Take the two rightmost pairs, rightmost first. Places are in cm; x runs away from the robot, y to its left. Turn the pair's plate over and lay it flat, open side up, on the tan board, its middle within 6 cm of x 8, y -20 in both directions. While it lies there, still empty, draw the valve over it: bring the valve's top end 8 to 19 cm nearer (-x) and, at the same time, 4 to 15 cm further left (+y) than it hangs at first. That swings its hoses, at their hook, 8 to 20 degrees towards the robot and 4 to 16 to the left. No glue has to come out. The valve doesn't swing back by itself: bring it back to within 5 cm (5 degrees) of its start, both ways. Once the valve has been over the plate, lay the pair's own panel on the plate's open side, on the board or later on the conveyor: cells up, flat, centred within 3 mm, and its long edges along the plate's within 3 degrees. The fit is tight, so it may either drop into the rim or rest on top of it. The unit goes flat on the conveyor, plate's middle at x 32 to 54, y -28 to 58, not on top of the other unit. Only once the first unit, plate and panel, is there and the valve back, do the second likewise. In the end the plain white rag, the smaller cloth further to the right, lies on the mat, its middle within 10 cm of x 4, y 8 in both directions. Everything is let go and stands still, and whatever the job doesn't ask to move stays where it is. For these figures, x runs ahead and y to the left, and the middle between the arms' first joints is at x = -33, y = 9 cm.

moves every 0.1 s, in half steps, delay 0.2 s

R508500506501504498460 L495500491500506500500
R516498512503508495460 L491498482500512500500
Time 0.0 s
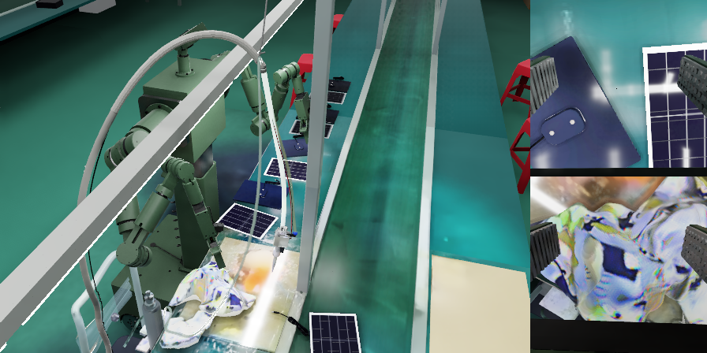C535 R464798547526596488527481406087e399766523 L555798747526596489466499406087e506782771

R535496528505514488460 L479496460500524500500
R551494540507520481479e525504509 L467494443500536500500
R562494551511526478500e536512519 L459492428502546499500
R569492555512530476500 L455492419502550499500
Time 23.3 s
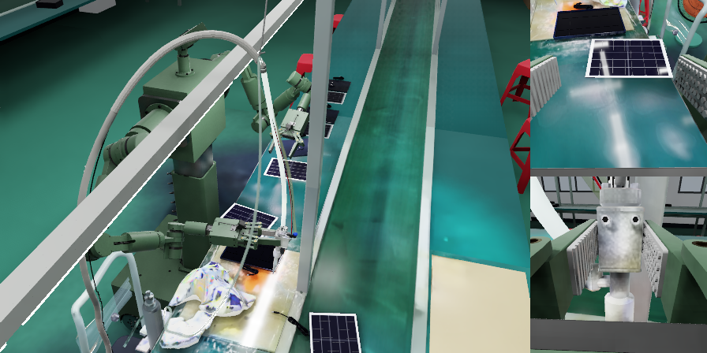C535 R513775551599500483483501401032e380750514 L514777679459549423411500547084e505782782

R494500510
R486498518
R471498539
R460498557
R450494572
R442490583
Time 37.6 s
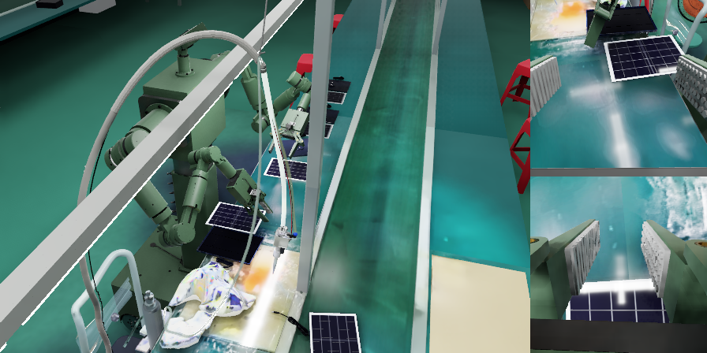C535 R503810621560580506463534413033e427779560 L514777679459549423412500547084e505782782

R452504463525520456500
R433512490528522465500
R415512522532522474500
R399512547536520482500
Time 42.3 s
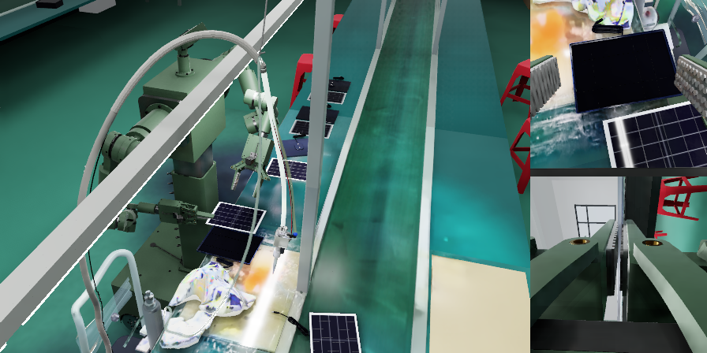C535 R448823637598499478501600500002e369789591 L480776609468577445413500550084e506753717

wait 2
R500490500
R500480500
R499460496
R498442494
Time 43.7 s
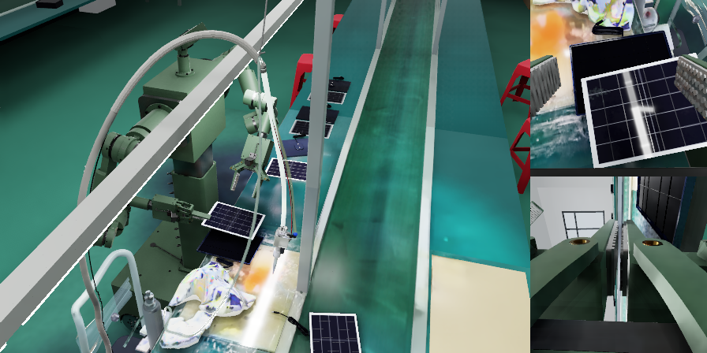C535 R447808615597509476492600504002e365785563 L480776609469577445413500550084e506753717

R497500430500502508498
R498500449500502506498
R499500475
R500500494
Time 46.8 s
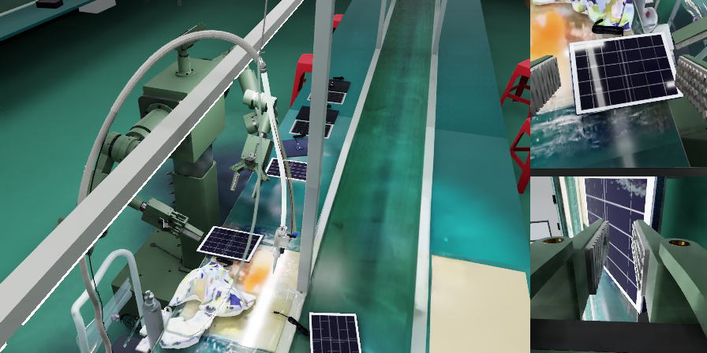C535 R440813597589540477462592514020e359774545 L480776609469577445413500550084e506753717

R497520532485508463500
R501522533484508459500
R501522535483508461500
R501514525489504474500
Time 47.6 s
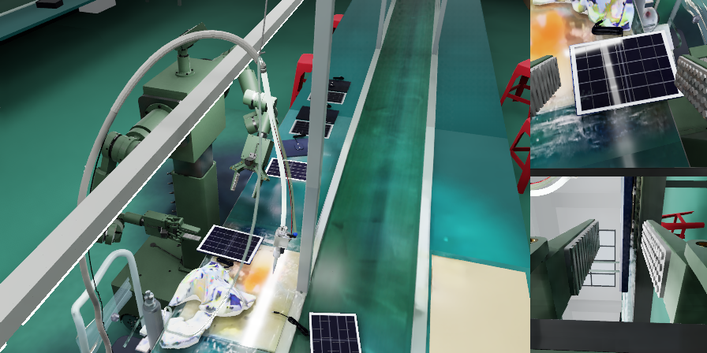C535 R438819606594500466500600500034e364786570 L480776609469577445413500550084e506753717

hold
R506502498
R509502495
R520504490
R530504489
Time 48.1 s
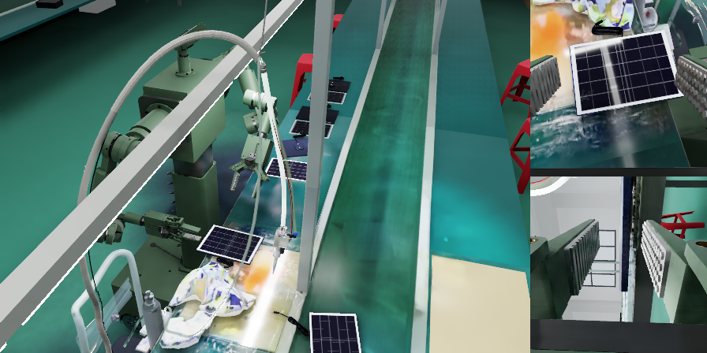C535 R438819606594500466501600500034e364786571 L480776609469577445413500550084e506753717

R534502488
R534504486
R524504489
R517502493
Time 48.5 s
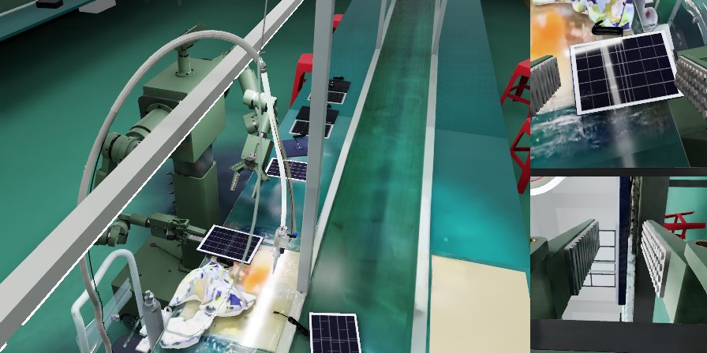C535 R444820604594500466501600500034e367787568 L480776609469577445413500550084e506753717

R510500497500500500466
R504500499500500500466
R500500500500500500476
R500500500500500500490
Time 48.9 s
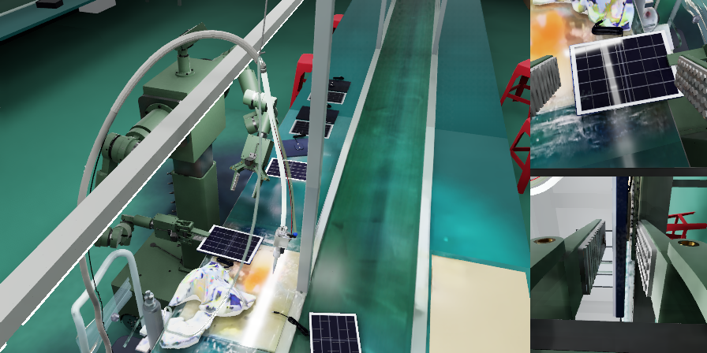C535 R447820603594499466501600500017e369787567 L480776609469577445413500550084e506753717

R500500500500500500490
R500500500500500500490
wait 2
R500490500 L506500513502500499500
R500480500 L511502526
R506462500 L523506554504498499500
R515446502501498502490 L535510580506498498500
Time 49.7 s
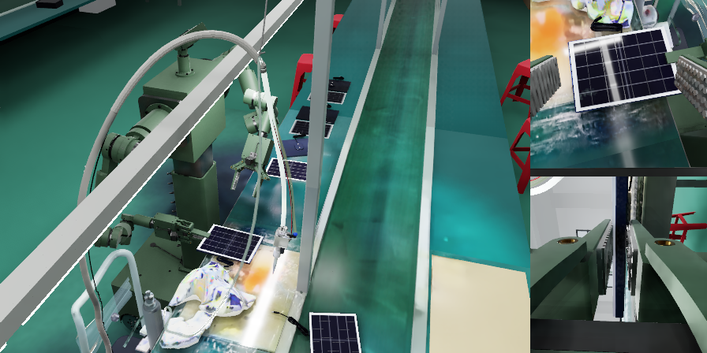C535 R447819603594500466501600500010e369787566 L480776611469578445413500550084e507753718

R541448507501496504490 L544510600507498496500
R565456511501496504491 L551512615507496496500
R592468516501494504491 L552512618507496496500
R609478519502492506491 L550514619507496496500
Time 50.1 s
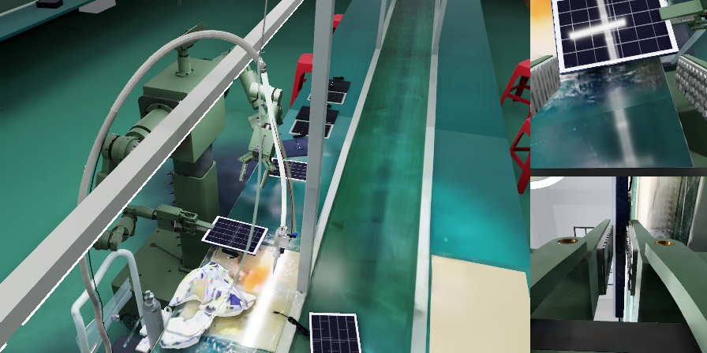C535 R452810604595501467499600501010e371786562 L487777626471580448413500549084e511758725

R616482520504492505491 L549512617507496496500e510532559
R617484519504492505491 L552512618508496498500e508530558
R619488517502492506491 L549512617508496498500
R621492516502492506493 L552512618507496496500
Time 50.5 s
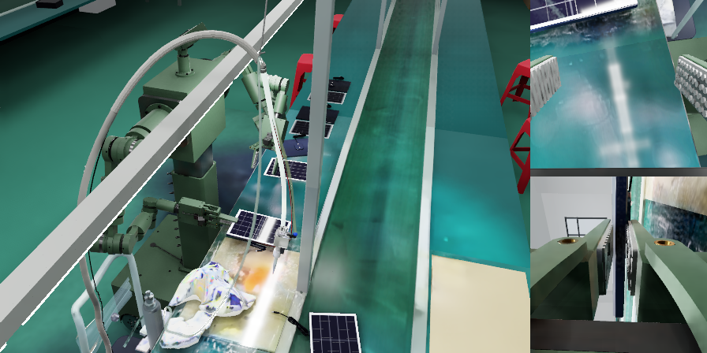C535 R477805609596507474493600502008e383788559 L499780655475585453411499546084e516765741

R620494514501492504493 L551512617507496496500
R620494512501492502493 L549512617507496496500
R620496512501492502493 L550512619507496496500
R620498512499492504493 L552512618507496496500
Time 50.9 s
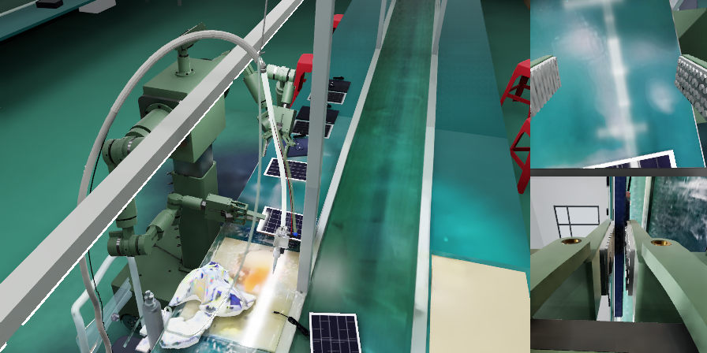C535 R503804612597512480489599503007e398788558 L510783681478588457410499543084e519769756

R622496512499492504493 L552512618508496498500
R620496512501492504493 L550512619508496498500
R620496512501492504493 L550512619507496496500
R620496512501492502493 L552514618507496496500e489498574
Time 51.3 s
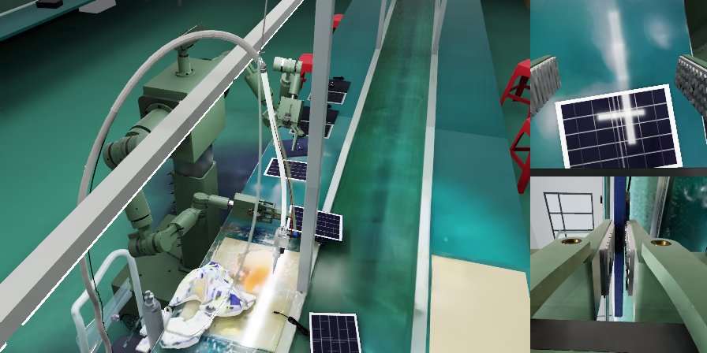C535 R529805615598515487485599502007e414785559 L521785707482590462409499541084e521770774

R622496512501492502493 L552512618509496495500e487496574
R622496512501492504493 L549512617510496497500
R620496512501492504493 L550512619508494498500
R620496512501492504493 L550512619507494496500
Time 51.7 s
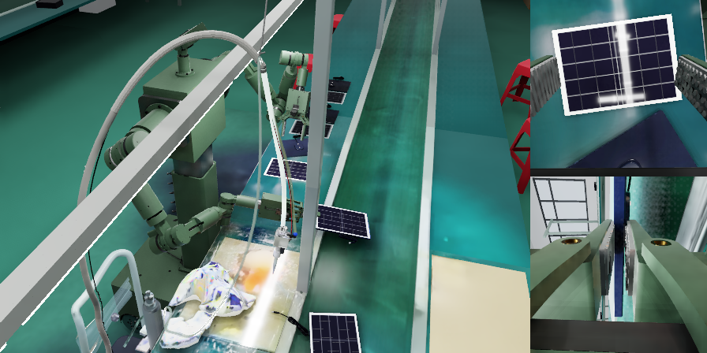C535 R551806618598518492482598502007e428781561 L531787729485593466408500539084e519769788

R607496510499492502493 L548512621507496496500
R594496509499494502493 L548512621508496498500e476474579
R562508506e530484533 L545512608508496498500e480472570
R537516504e514494527 L540510599508496498500
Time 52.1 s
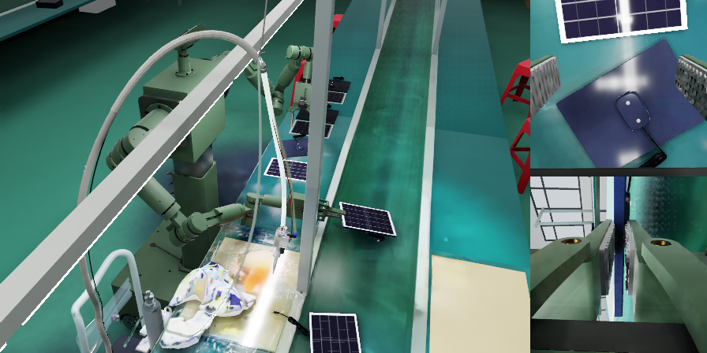C535 R578806621598522499478598501007e443772566 L543790758489595471407500537084e515766805

R515526502 L528506569506496498500
R502528501 L516504543
R500528500 L507502519
R501522502 L501500504
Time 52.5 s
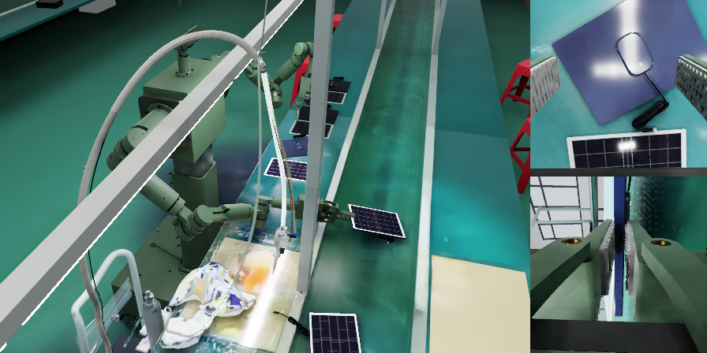C535 R585810621598522500478598500007e447770572 L550792776491596475406500534084e511762816

R501512502
R500504500
hold
hold
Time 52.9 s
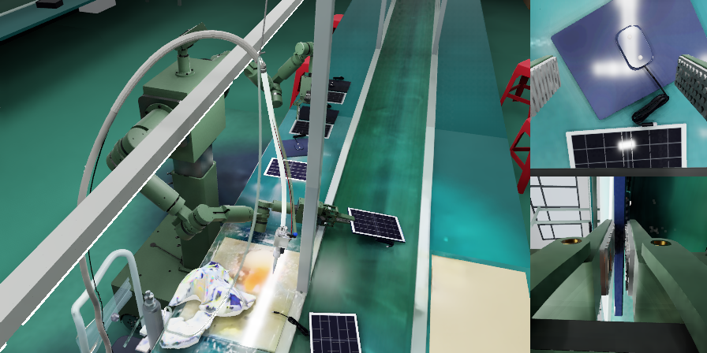C535 R585814622598522500478598500007e447771574 L551792777491597476406500534084e511761817

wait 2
R501504502500498508525 L498508499504496499476
R502506501500498516525 L495514497506490498476
R506510498502500531522 L486532494510478499481
R508516500502500543505 L481546491516468500500
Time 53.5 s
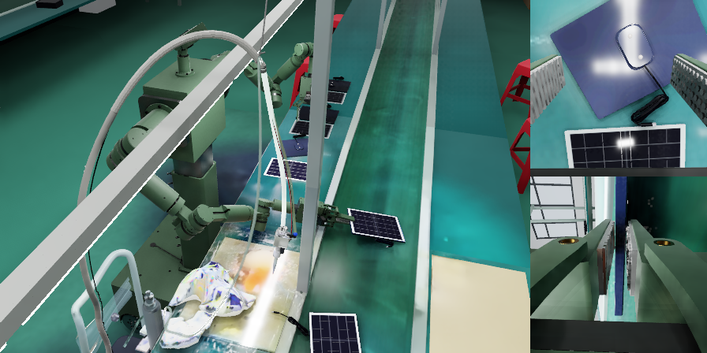C535 R585815622596527501473596500018e447770573 L550793777492597477405500532069e510762816

R509512504501500541500 L474558489520462498505
R508508506501500535500 L469564486522458498500
R503502503501500518500 L472560487520464498500
R501496502502500506500 L478554488518470499500
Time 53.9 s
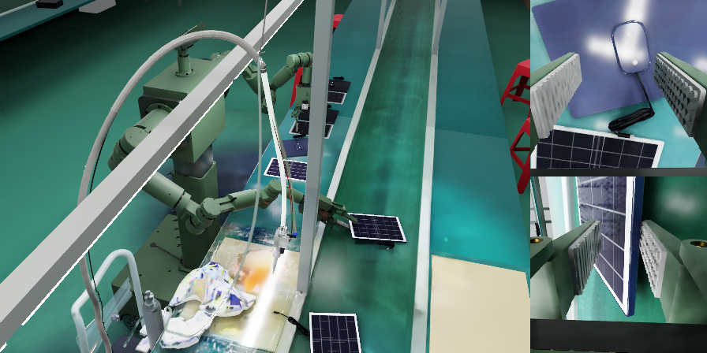C535 R586819621584554500446584500031e454763573 L546803775498599489400499505058e505769814

R487500499 L485552492510480499500
R477498500e481522493 L491552496504492501500
R473494501500500500540e479524491 L494540500
R473490501500500500540 L496526501
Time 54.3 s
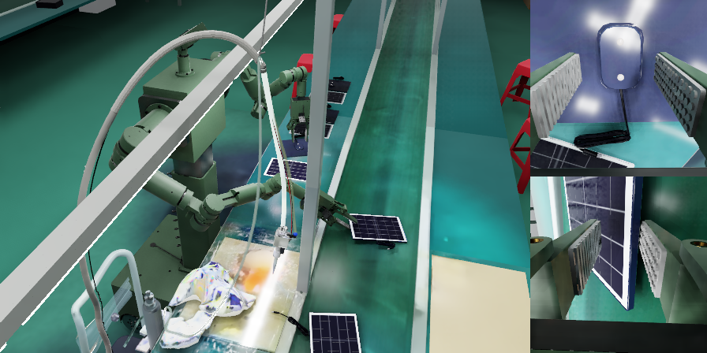C535 R585818622581558501442581500031e456760574 L543814773500600499401500486058e500774811

R477470498501506502540 L498512501
R479454498501512504525 L498504501
R469438502501522504513
R459430501502532506506 Le497508490
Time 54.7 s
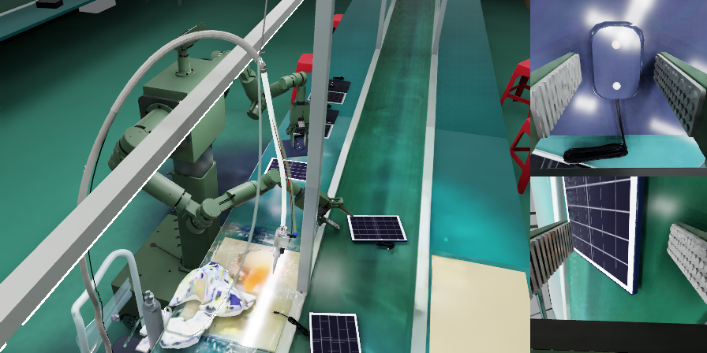C535 R579814621580559498441580502075e454763573 L542820773500600500401500485058e497776812

R462442506502530508500e513492563 Le497508488
R469456507502526506500e507494562
R481478507503514503500
R495490505
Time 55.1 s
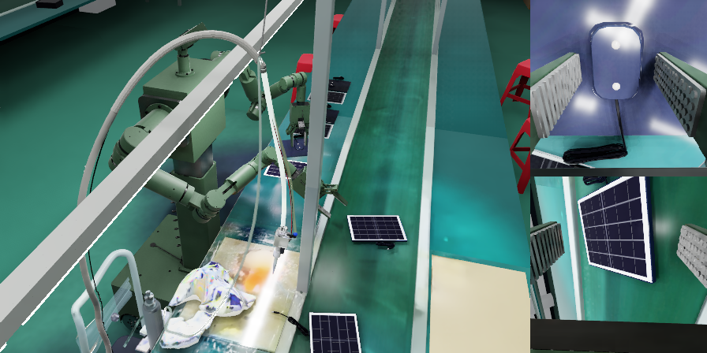C535 R571802620575563481439578516082e457760581 L542820773500600500401500485058e497777811

hold
hold
hold
hold
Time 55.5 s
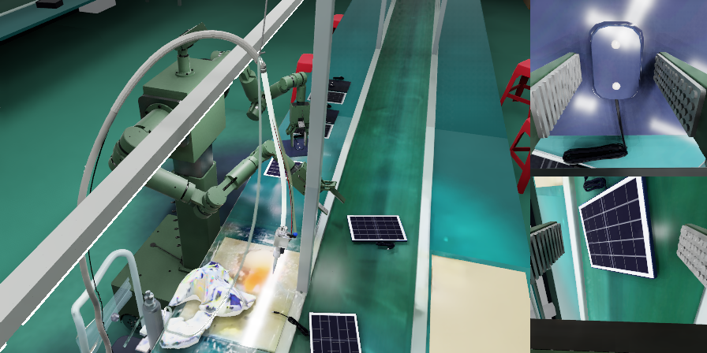C535 R570799621574564479439577519082e457761584 L542820773500600500401500485058e497777811

R487498497498500494500 L500504500
R476496494497498488500 L500506500
R449496489495492474500 L500504500500500500470
R424494482494490462500 L500502500500500500470
R400496478492488457500 L500500500500500500478
R389494475488484451500 L500500500500500500487
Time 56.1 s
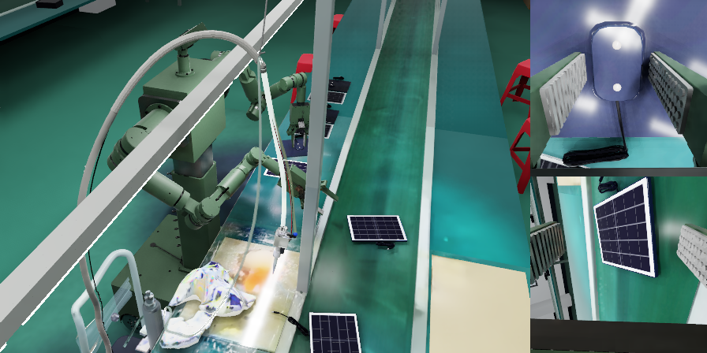C535 R562797620584551480451586514082e449768576 L542821773500600500401500485046e496777811

R387496474492484450460 L500496500500500500487
R389494475497486453460e389530421 L498490501500500500487
R403494479515492465461e406518445 L499468498
R413494487533494476481 L501448498
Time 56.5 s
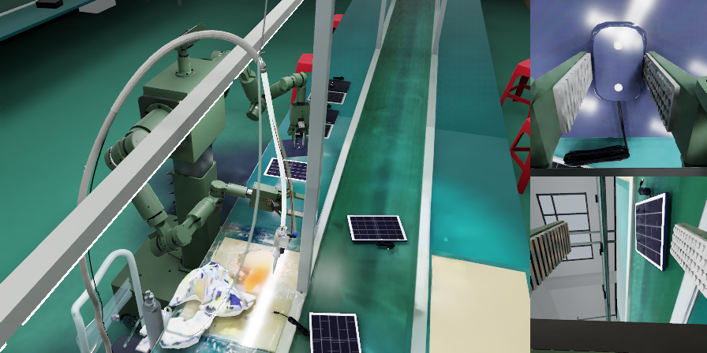C535 R540794615598515488486599506065e427779556 L542820773500600500401500485041e497777810

R426490494550496486500 L504438476493502498490e542494465
R434490495565496494505 L502434456489504499490e546492456
R439486498572496497500 L503446420481508499490
R439486498572498497500 L502458396475512499490
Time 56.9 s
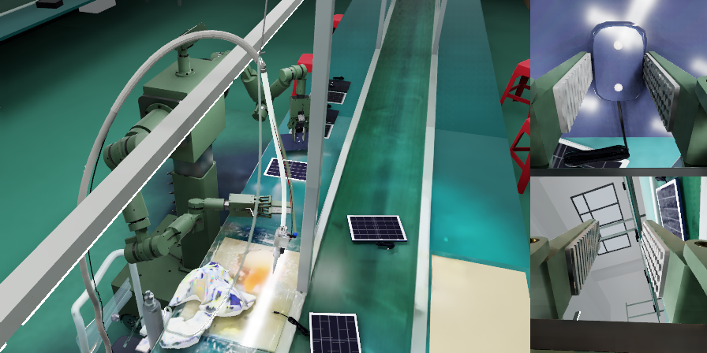C535 R522791613600501494502593537033e411782548 L541809770499600497401499486041e503776806

R439486498570498497500 L500466382471512500490
R437486499570496499500 L500470373469514500490e519500455
R437486499570496499500 L499472371469514500490e515502456
R439486498572498499500 L498472374469514500490
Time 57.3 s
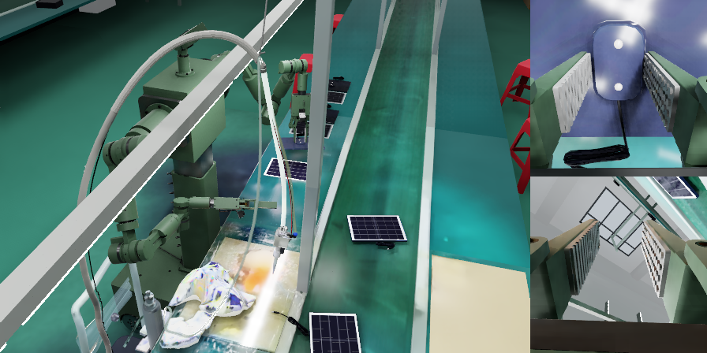C535 R510788612600500496503565576033e401782544 L542801751499598481400498493042e510775795

R448488498562498497500 L497470372469514500490
R454490498553498498500 L497470372469514500490
R469494500535498499500 L497472372467514501490
R482498501518498499500 L496474373467514501490
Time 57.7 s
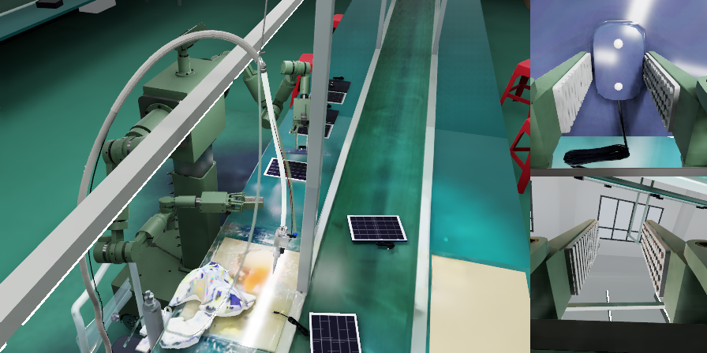C535 R497784612600500499501513599033e391780541 L541794719495590456400497506042e512776784

R492500500508500500500 L494478373467508501490
L491480372465504501490
L485486371463500502490
L481492372462496504490
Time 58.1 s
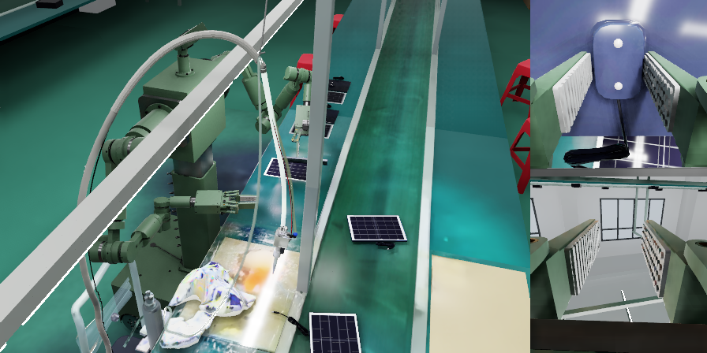C535 R493783612600499499501500600033e388779540 L541789691491575435401500514042e508780773

L479496373460494505490
L477496373460494505490
L477496373460494505490
L479496373460492505490e405516441
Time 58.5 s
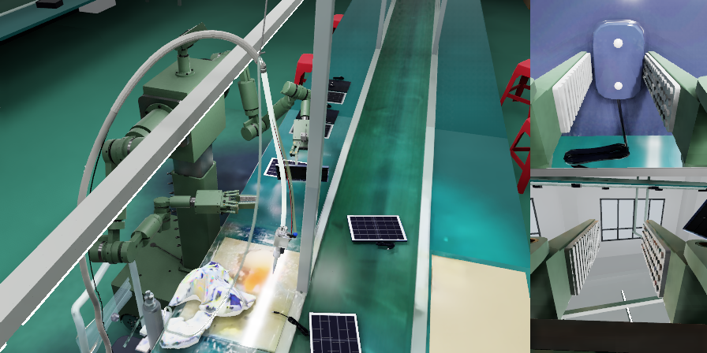C535 R493784612600499499501500600033e388779540 L538786663492553415401502511042e493787763

L477496373460492505490e409508440
L477496372460492505490
L478496384462494506490
L481496393466494505490
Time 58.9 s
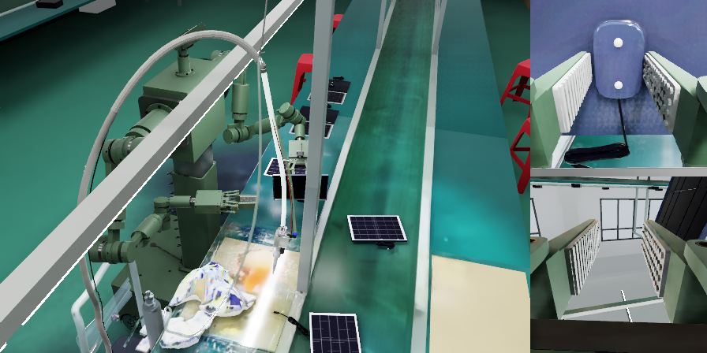C535 R493784612600499499501500600033e388779540 L535785638496527404400503505042e476790752

L487498425476496505490
L490498451485498504490e504496493
L495498476492498502490e507500504
L496502495
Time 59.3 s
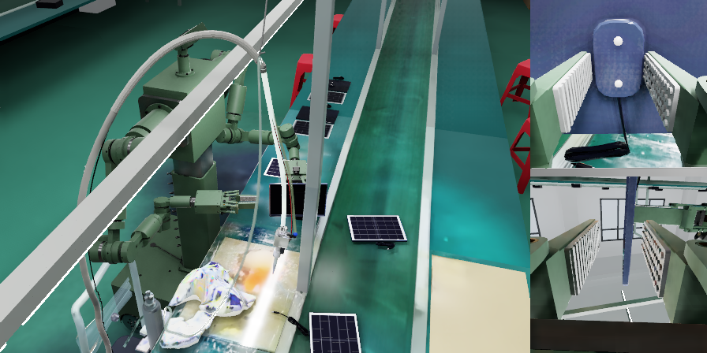C535 R493784612600499499501500600033e388779540 L531784615500502400400500500042e468789743

hold
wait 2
R510498499500500500496
R518496499
R531494500
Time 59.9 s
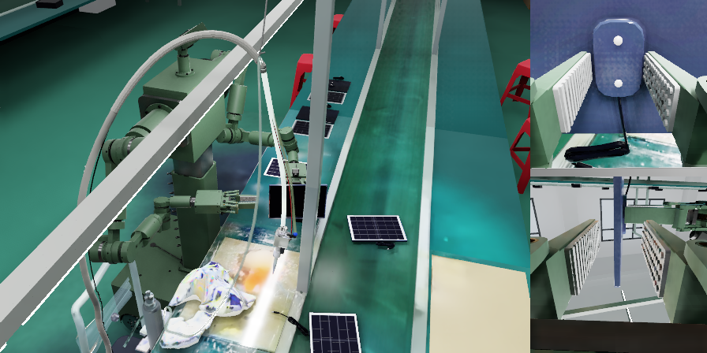C535 R493784612600499499501500600033e388779540 L530784614501500400400500499042e468789744

R542494501
R546494500
R548494499
R539496499
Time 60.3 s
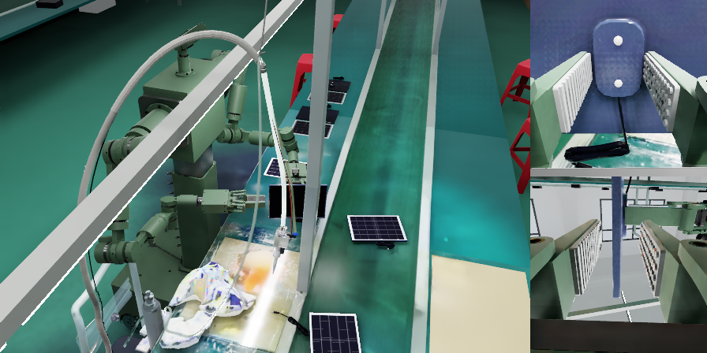C535 R501783612600500499501500600030e392780540 L530784614501500400400500499042e468789744

R527498501
R513498501500500500470
R504498501500500500470
R502500499500498500481
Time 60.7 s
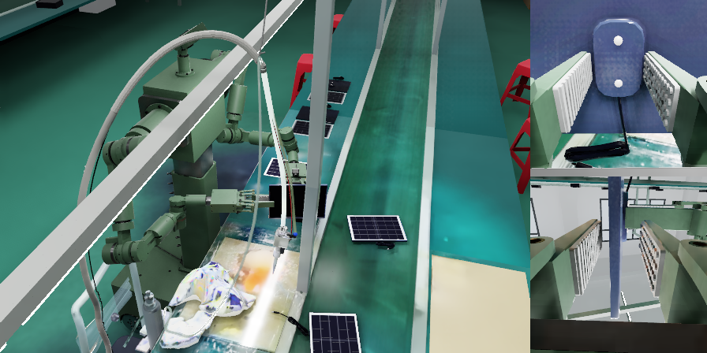C535 R508782612600500499501500600030e397780541 L530784614501500400400500499042e468789744

R501500502502498499493
R499500502502500499493
R499500502502500499493
hold
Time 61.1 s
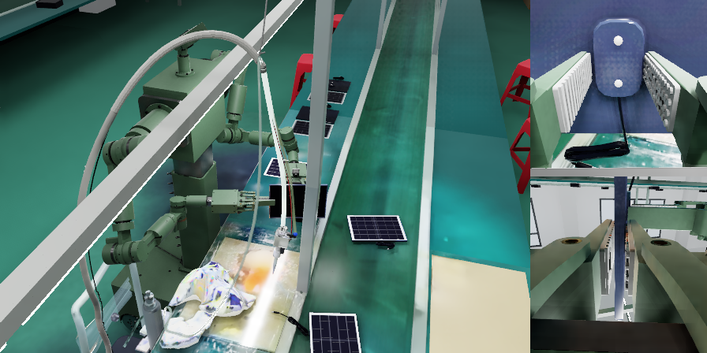C535 R508782612600499499501500600007e397780541 L531784614501500400400500499042e468789744

hold
hold
L500500500500502500519
L500500500500502500519
L500500500500500500517
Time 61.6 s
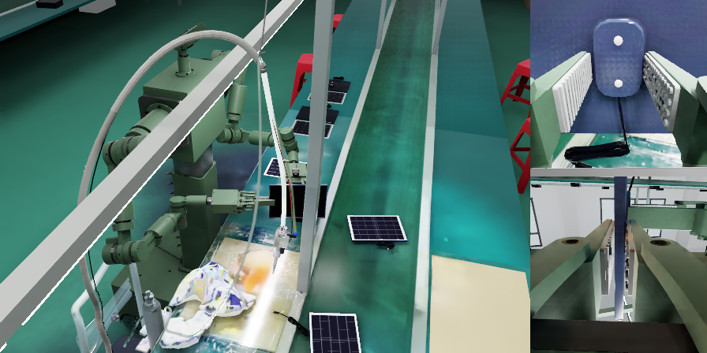C535 R508782612600499499501500600007e397780541 L531784614500500400400500500042e468789744

L500500500500500500505
hold
hold
hold
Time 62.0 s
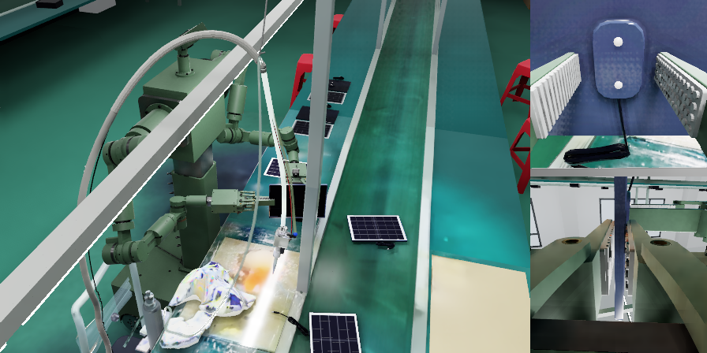C535 R508782612600499500500499600007e397780541 L531784614500500400400500500059e469789744

L499500513
L499500525
R498500501494500502493 L501502554500500500526
R496502499490500503493 L501502579500500500526
R488508495474500503493 L501504601510500497520
R479514491458500506493 L501506614516502498506
